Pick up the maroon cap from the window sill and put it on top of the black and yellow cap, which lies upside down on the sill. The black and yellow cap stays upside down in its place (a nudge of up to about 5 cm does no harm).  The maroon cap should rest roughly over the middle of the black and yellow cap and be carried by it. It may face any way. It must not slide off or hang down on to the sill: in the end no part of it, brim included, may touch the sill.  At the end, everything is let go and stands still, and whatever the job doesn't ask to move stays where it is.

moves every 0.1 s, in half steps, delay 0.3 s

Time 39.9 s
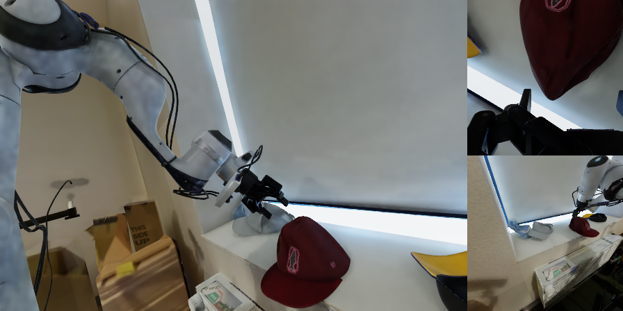C498 R524549397556582487444549567086e425424339

R422466438484496479500
R443466452487496483500
R453466458489498483500
R463468465491498483500
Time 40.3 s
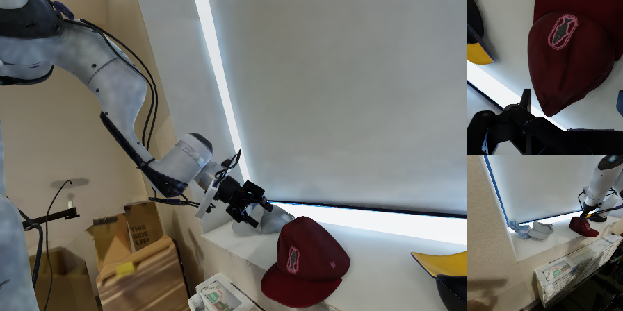C498 R512548389562576483446558561086e418420333

R468468468491498483500
R472470472491498485500
R480470476491498487500
R485472481493498487500
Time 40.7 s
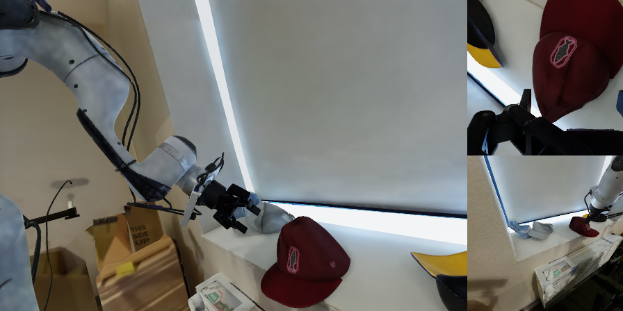C498 R503547384566572480448563558086e413418327

R489472483495498488500
R491474483495498488500
R491474483495498488500
R493472485495498488500
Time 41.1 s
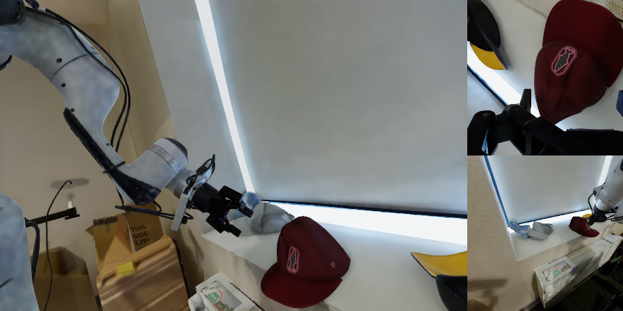C498 R499546381568570479449566555086e410418324

R499472490495498488500
R504474494495498490500
R508474495497500490500
R510476497497500490500
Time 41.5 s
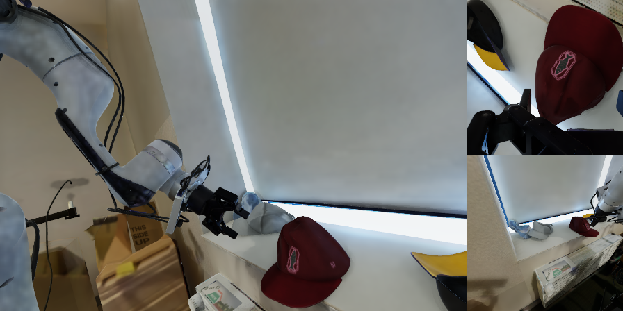C498 R496546379570569479450567554086e408417322

R510476497497500490500
R508480499499500492500
R504486500
R502492500
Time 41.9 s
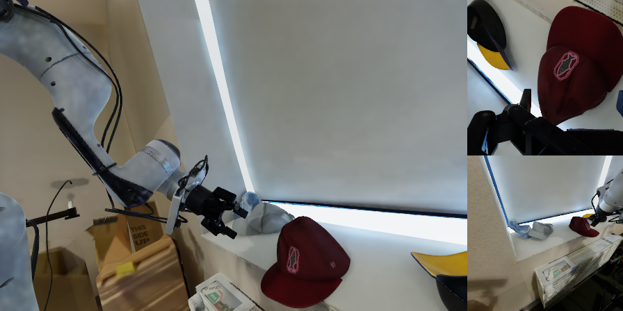C498 R496545379571567478451569553086e408417321

hold
hold
hold
hold
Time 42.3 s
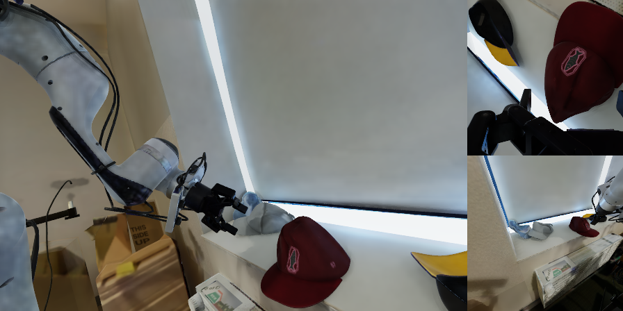C498 R497543379573565478453571553086e407417320

R500508496496500500500e505500508
R503522484488502497500e516502529
R506544468477506490500e530508558
R507566454465508483500e549516598
R510588447456506477500e570530636
R512602445448504472500e586550665
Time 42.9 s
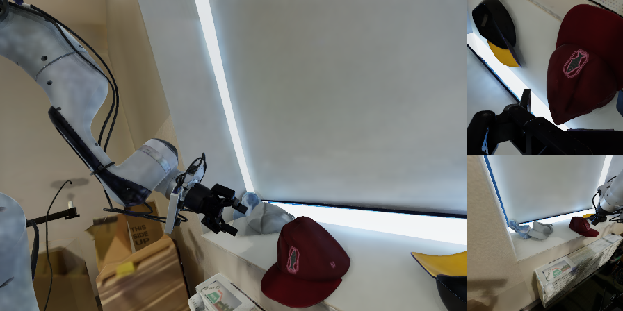C498 R497543377574563476455573551086e407417322

R512606451446498466500e596572686
R506606468449490462500e599594696
R499606490453482460500e597618698
R488608505459474461500e592638689
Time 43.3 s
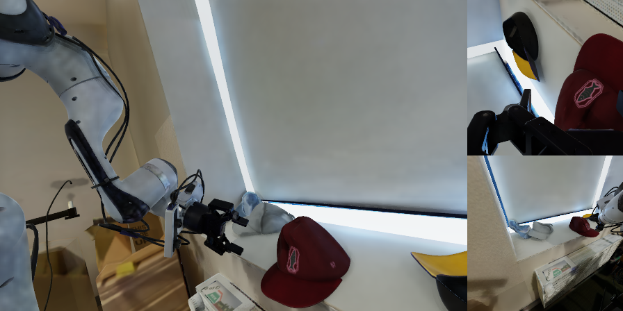C498 R497551367581545462467588535086e413420335

R479610516467470463500e583650673
R468608522476468470500e573654652
R464602523482470477500e559646625
R464590519487476485500e547626596
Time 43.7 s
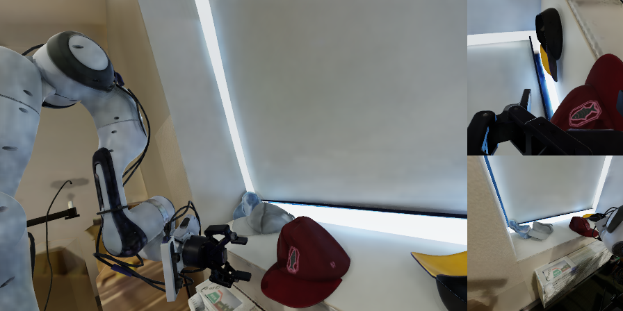C498 R496559363590520462484598513086e423430355

R475572512491486491500e533598567
R486554503494494496500e523566542
R496538498
R500528494
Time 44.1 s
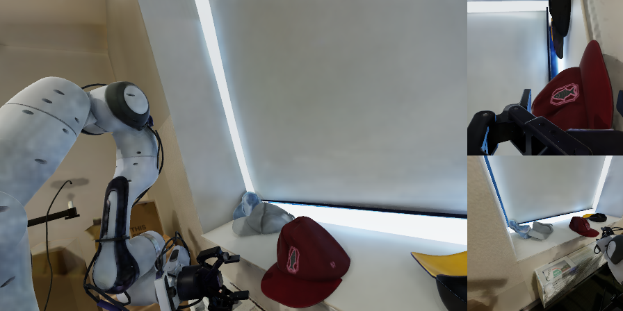C498 R491570367598501479499600502086e430448374

R501524492496504504500
R501522490496504504500
R499520490496504504500
R501518490498504504500
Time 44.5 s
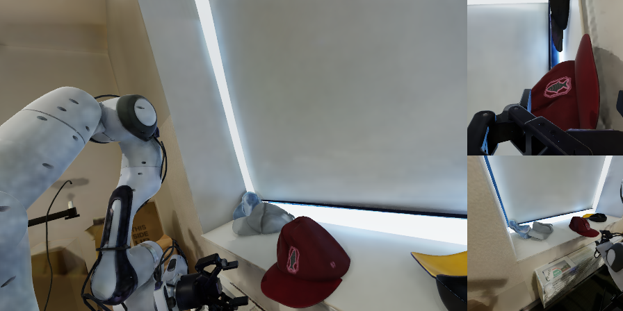C498 R489573368598499483501600501086e432453377

R501516490498504504500
R499512488496504504500
R499510488
R499506490
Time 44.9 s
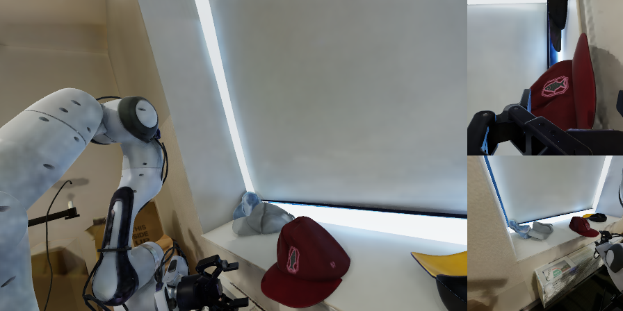C498 R490574369598499482501600501086e432454378

R499504492
R498502494
R498500496
R498500496
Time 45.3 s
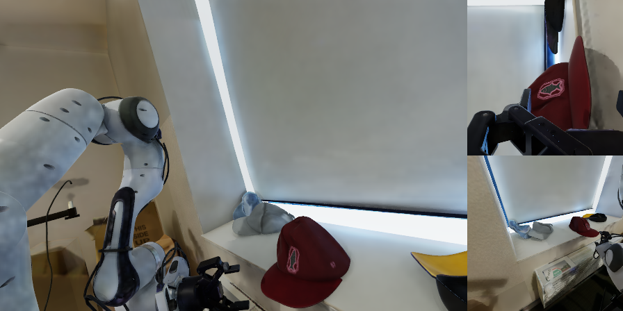C498 R490576368598501481499600500086e433455378

hold
hold
hold
R524512498
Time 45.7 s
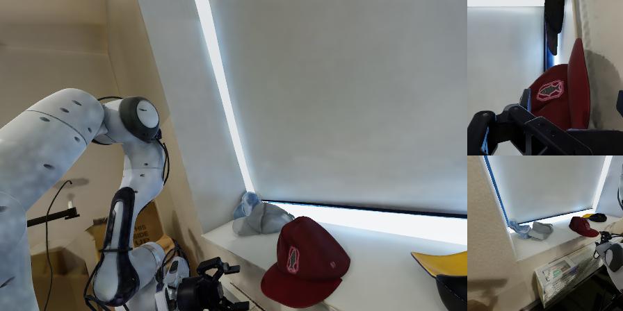C498 R490576367598501480499600500086e433455378

R548524498500502498500
R570534497
R500500500500500500500
R500500500
R484490503
R484490503
R484490505
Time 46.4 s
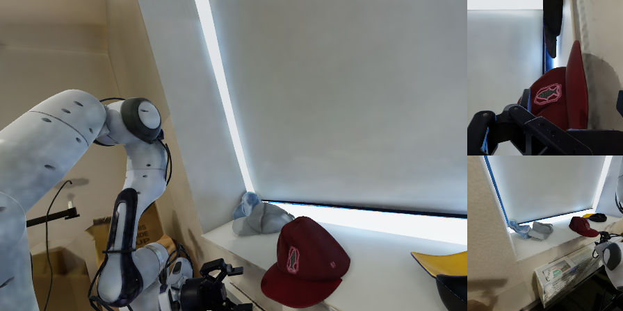C498 R491577367598501479499600500086e434456378

R485490507
R485490507
R488490505
R492488503
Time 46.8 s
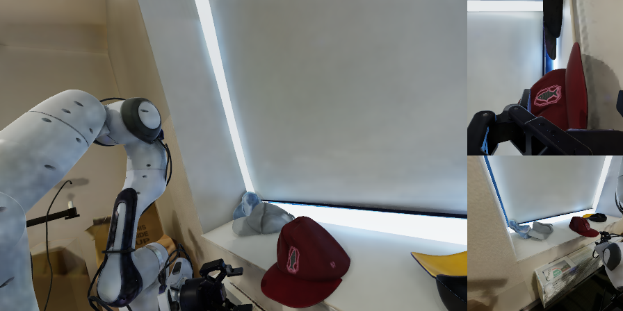C498 R491577366598501478499600500086e434456378

R496488502
R496488502
R496490502
R498490500
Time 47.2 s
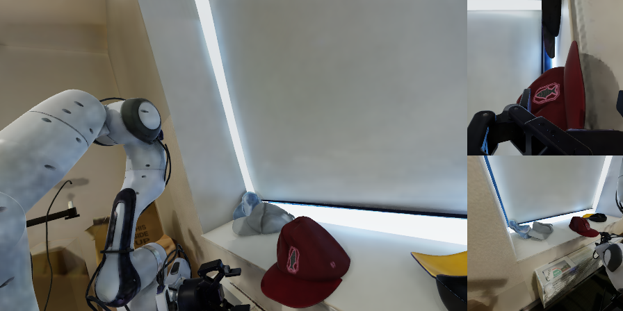C498 R490577367598501479499600500086e434456378

R498492500
R500496498
hold
hold
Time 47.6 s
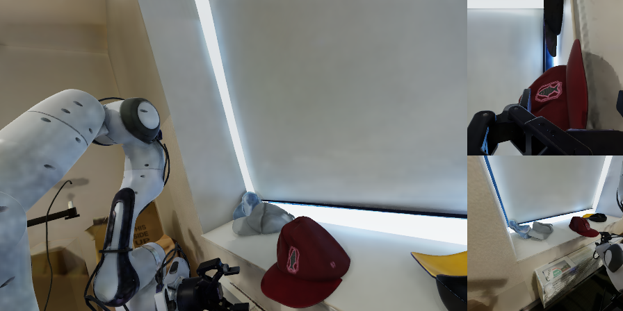C498 R489576367598501480499600499086e433455378

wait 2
R520498502502512500500
R538496505502524500500
R554496508502534498500
R567498517502540500500
R561502521504534500500
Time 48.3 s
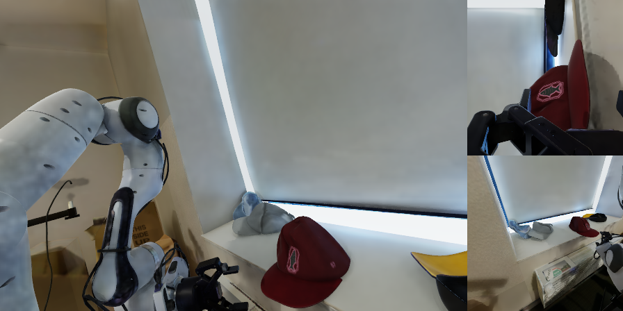C498 R489575367598500479499600499086e433455378

R555514516504526502500
R545524511504518504500
R538532507504514504500
R531532508504512504500
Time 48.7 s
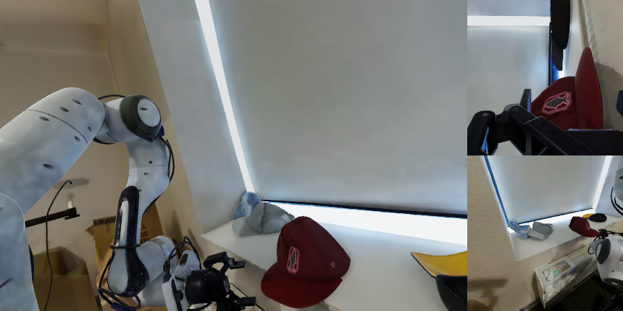C498 R494573367594498467502600499086e435455377

R531532508504510504500
R531532510504510504500
R533532509504510504500
R535534509506508504500
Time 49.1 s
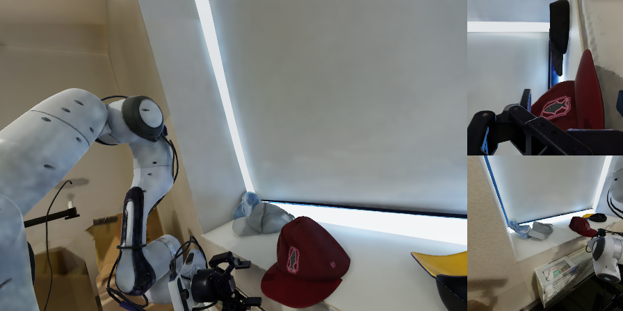C498 R497575366593497464502600498086e437456377

R535530511506508504500
R531526512506506504500
R529522516506506504500
R529520518506506504500
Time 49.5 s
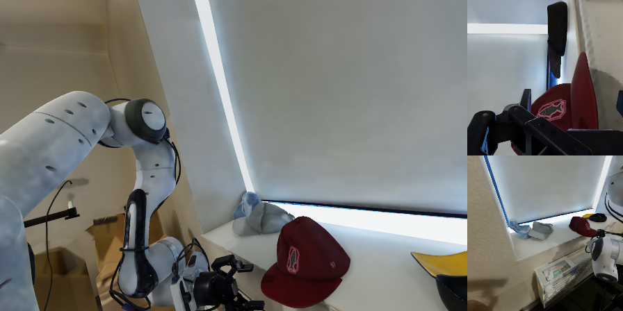C498 R498576365593497463502600498086e438458377

R529520518506504504500
R527520518506504504500
R525516516504504504500
R517512509
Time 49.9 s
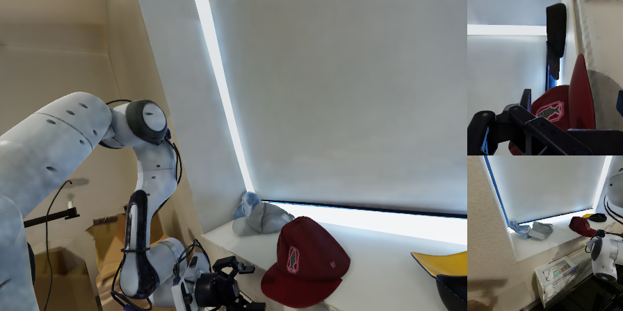C498 R498577365593497462502600498086e438459378

R510508505
R502504502
hold
R496498502
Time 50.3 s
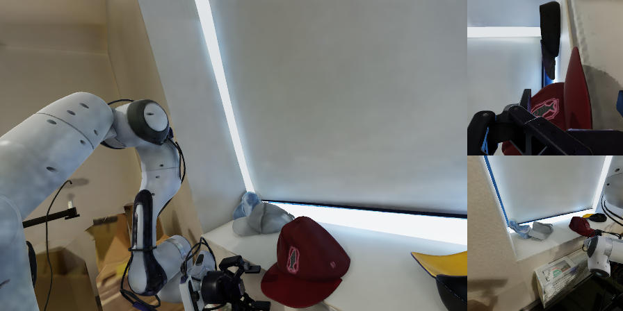C498 R502579367592500460500600500086e440459377

R496496502
R496496502
R496496502
R496496502
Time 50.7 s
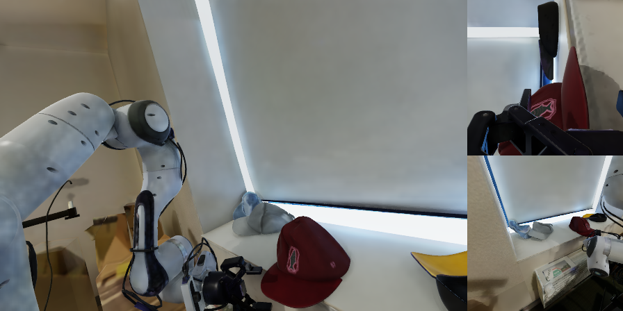C498 R502580367592500460500600500086e440460377

R496496502
R496496502
R498496502
R498496500
R498496498
R498496498
R500496498
R500496498
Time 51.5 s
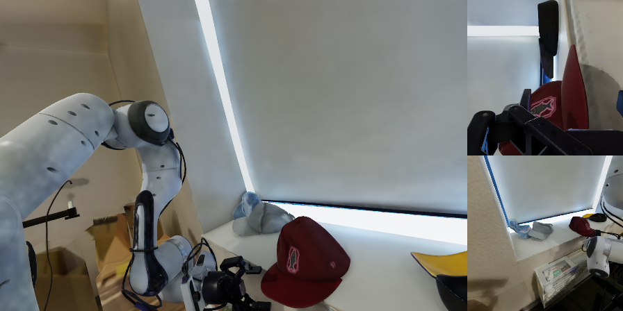C498 R502580367592500460500600500086e440460377

R500496498
R500496498
R513498493
R527500488
R540504481
R546508477
R536512481
R523514486
R515514493504502502460
R510514497504502502460
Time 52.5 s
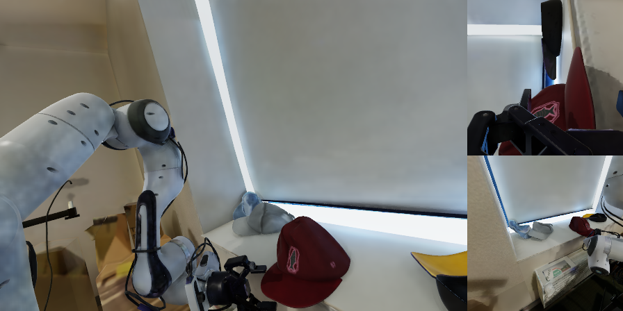C498 R506579365592499461501600499086e441460377

R510510497502502502460
R508508497502502500460
R506506498502502500460
R504506500502500500460
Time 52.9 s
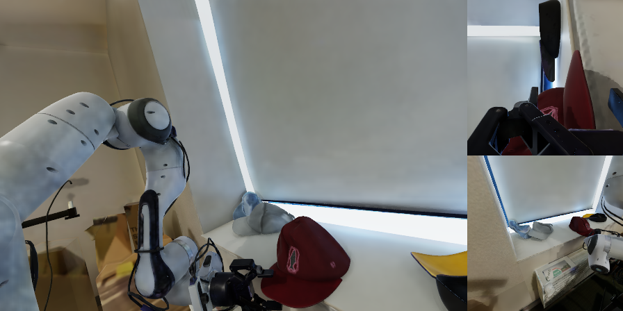C498 R508580364592500461500600499068e442460376

R504506502502500500460
R504504500500500500467
R502504500500500500477
R502502498500500498487
